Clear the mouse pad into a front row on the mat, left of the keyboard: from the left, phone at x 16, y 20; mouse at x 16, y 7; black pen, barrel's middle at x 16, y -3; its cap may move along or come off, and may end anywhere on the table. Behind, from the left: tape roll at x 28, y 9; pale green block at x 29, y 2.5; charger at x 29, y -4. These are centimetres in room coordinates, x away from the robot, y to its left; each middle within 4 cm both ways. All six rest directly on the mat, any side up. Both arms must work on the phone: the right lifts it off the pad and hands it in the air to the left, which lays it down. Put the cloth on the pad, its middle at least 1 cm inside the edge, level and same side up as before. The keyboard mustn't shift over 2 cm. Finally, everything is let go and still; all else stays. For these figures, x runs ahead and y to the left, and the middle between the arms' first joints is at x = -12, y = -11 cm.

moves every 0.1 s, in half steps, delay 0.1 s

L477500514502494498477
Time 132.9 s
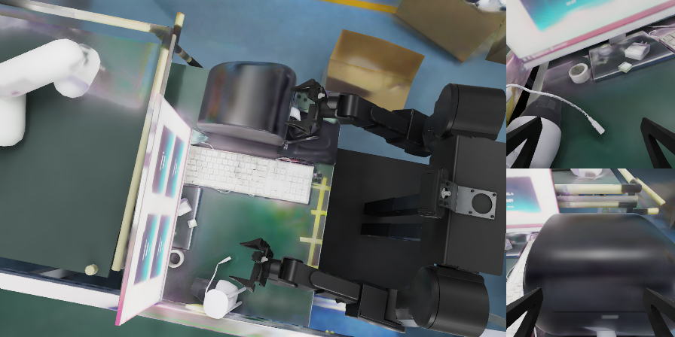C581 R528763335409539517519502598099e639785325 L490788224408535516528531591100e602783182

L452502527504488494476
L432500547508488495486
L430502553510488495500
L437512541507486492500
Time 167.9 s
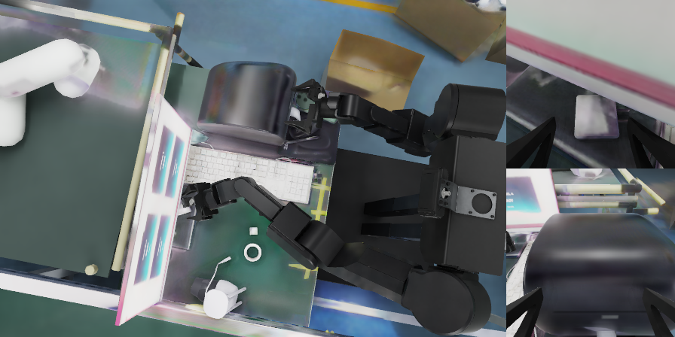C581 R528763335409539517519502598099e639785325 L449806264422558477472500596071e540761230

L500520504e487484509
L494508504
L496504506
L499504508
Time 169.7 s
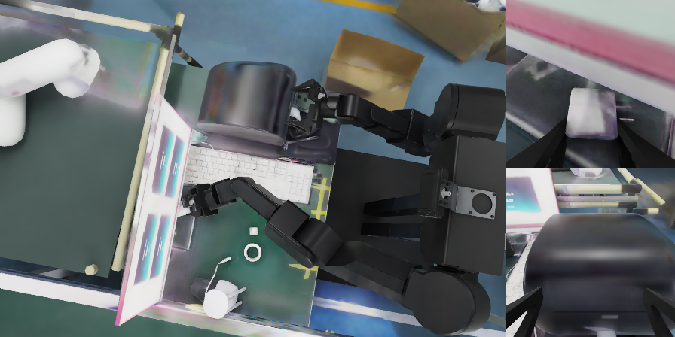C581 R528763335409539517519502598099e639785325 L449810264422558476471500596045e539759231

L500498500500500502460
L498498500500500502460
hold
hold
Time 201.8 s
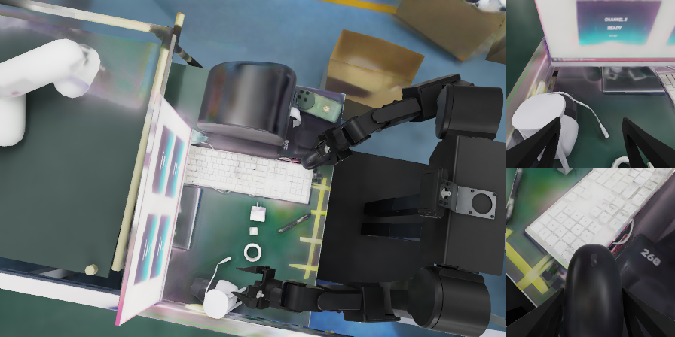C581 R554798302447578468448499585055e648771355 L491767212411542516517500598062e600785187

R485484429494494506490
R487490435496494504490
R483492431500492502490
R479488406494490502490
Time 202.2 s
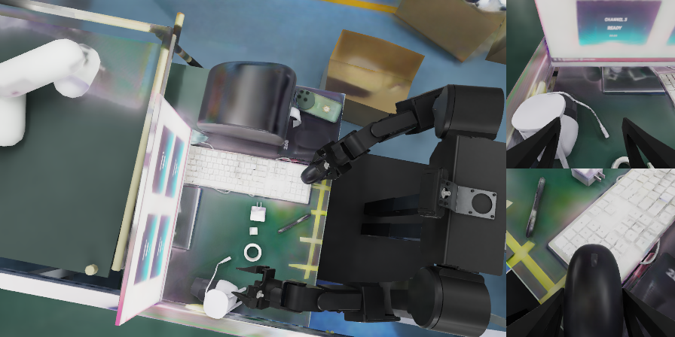C581 R554797292447578466445499583055e645776348 L491767212411542516517500598062e600785187

R481494434496494502490
R482504441498494502490
R481512434502494500490
R476510412498490498490
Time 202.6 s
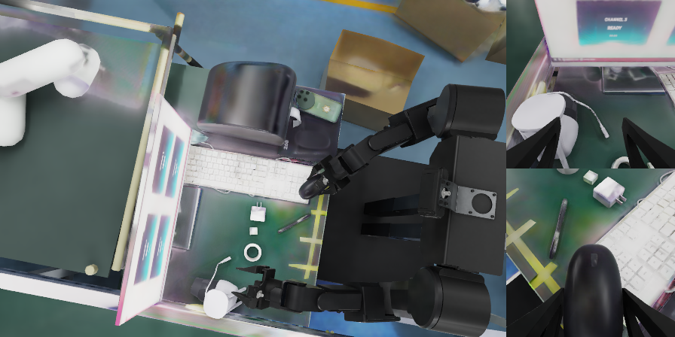C581 R551795278447576462441499580055e638781339 L491767212411542516517500598062e600785187

R479504432496492500490
R476510440500494500490
R477516434502494498490
R471510408498490498490
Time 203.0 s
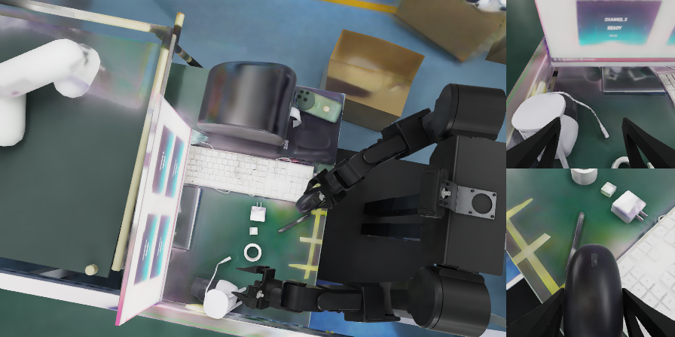C581 R548796267449576460437499578055e632785331 L491767212411542516517500598062e600785187

R477506436500492500490
R476510440500494500490
R473516434502494498490
R466514411500490498490
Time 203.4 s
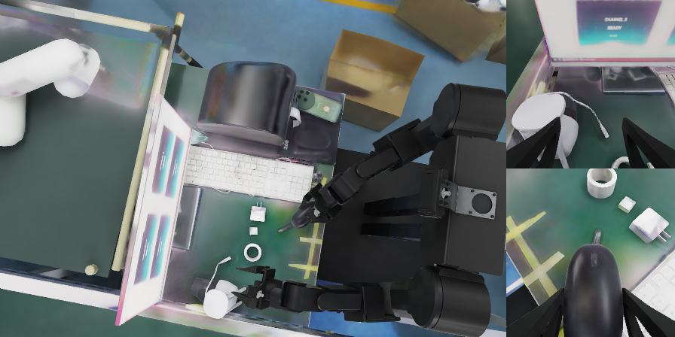C581 R545797255451576458434499575055e626787323 L491767212411542516517500598062e600785187

R473506434500492500490
R476512440502492498490
R475514430502492498490
R466510411500490500490
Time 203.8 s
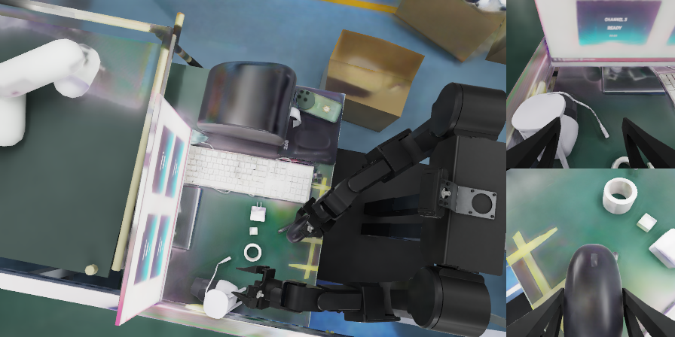C581 R541798246453577456432500573055e620788316 L491767212411542516517500598062e600785187

R475504434500492502490e439496477
R480520448502492500490e444494492
R481530453502490500490
R483540457504494496490
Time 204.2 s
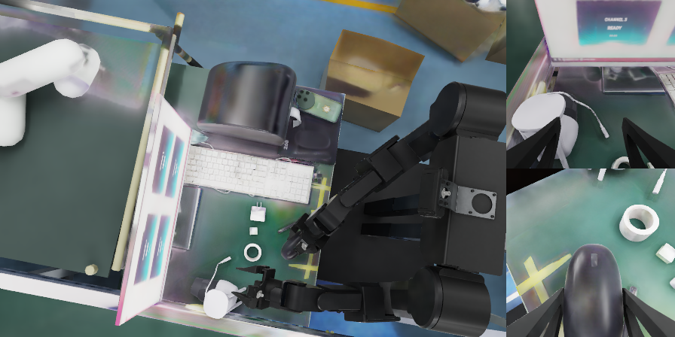C581 R536798234454575453428500570055e610787310 L491767212411542516517500598062e600785187

R489530455502494496490
R491520463e462494495
R490520479e463494509
R495524488504496502490
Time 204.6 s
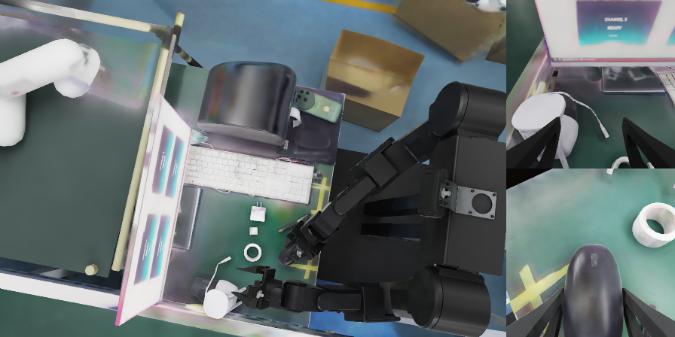C581 R534804228456576452427501568055e606787308 L491767212411542516517500598062e600785187

R498532498
R502530496
R502528496e479496514
R502528496e477494516
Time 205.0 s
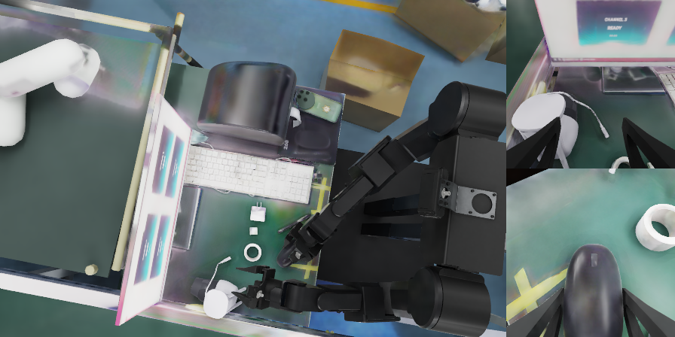C581 R534807227456575451427501568055e604786310 L491767212411542516517500598062e600785187

R498526498506494500490
R494516498
R496510496
R496508498
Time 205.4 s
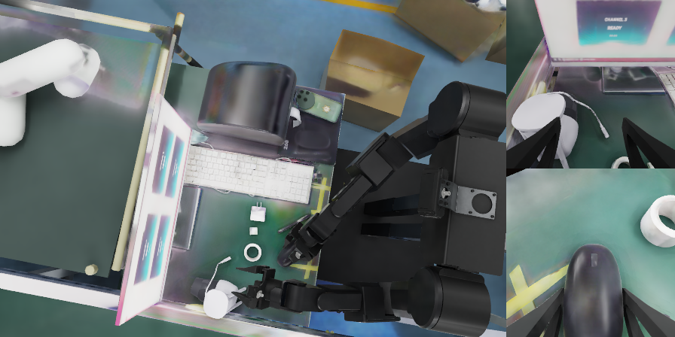C581 R534809227456576452427501568055e602786312 L491767212411542516517500598062e600785187

R496508498
R496508498
R498506498
R500504498
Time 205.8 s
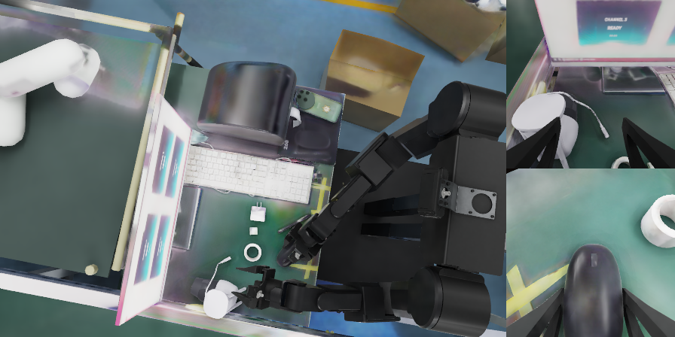C581 R534810227457576452426500567055e601786312 L491767212411542516517500598062e600785187

hold
hold
hold
hold
R500498498500500500540
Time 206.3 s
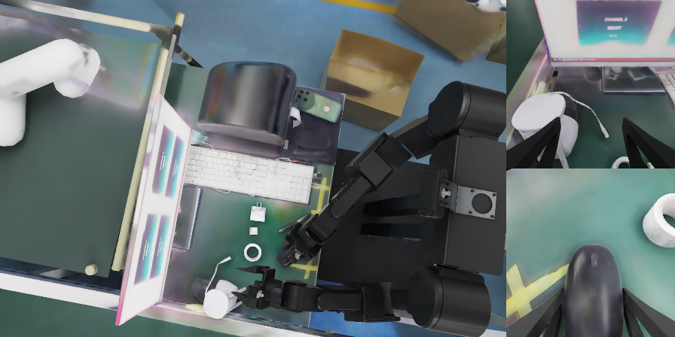C581 R534810227457577452426500567055e601786312 L491767212411542516517500598062e600785187

R500498498500500500540
R498498498500500500539
R500498498500500500519
hold
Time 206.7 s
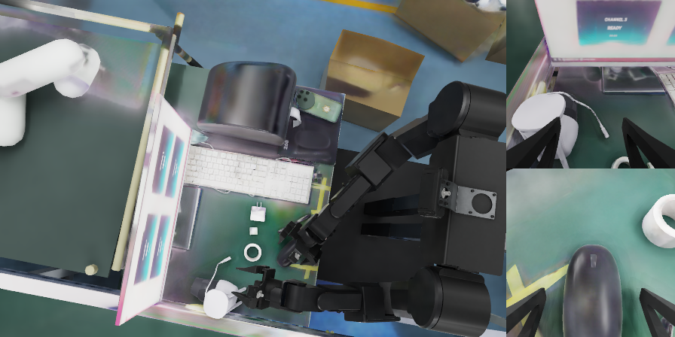C581 R533810227457576452426500567095e601786312 L491767212411542516517500598062e600785187

hold
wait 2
R504472504
R509442509
R514428529496508506500
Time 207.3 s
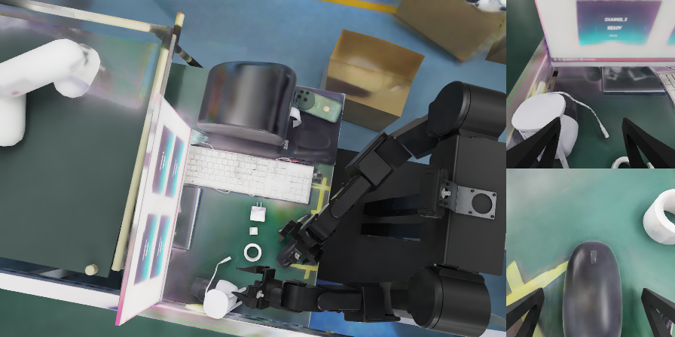C581 R534811227458578454426500567097e601786312 L491767212411542516517500598062e600785187

R518436549493516508500
R527466564496518504500
R533486573498520502500e555504548
R528486576498522506500e555502548
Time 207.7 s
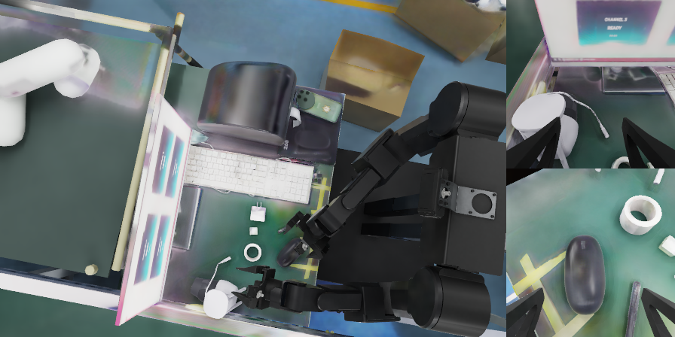C581 R538800236452576457432500574097e607787316 L491767212411542516517500598062e600785187

R528486578500520506500
R528490550498514502500
R522488552498516504500
R521486566498520506500
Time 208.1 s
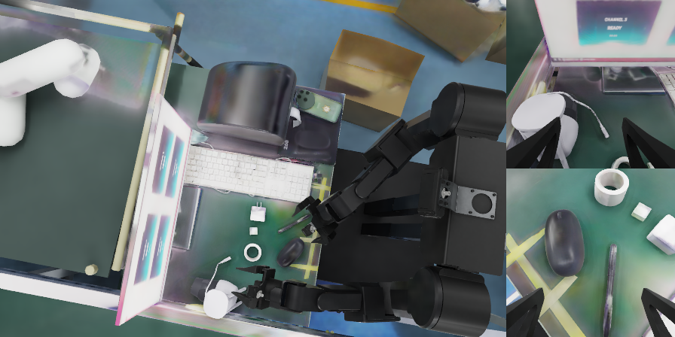C581 R543801247447576462440499580097e616787323 L491767212411542516517500598062e600785187

R532490583498524504500
R526494558500516502500
R522488554498514502500
R519484566498520506500
